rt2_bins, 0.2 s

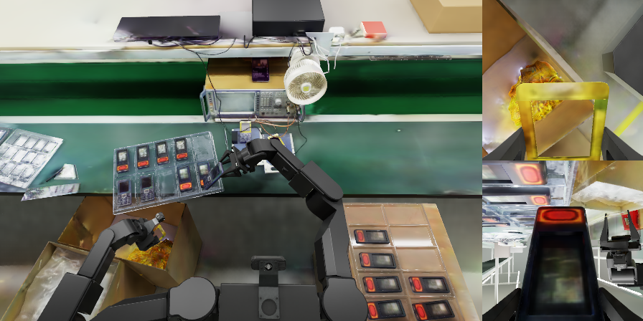R 488 163 898, -23 85 -48, -97 -26 0, 53. L 264 421 771, 23 -22 -95, -79 -61 -5, 53. Camera -123 48 1860, 56 3 -83, 2 -100 -3

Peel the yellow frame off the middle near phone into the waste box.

0 128 128 128 128 128 128 148 122 141 112 137 131 133 127
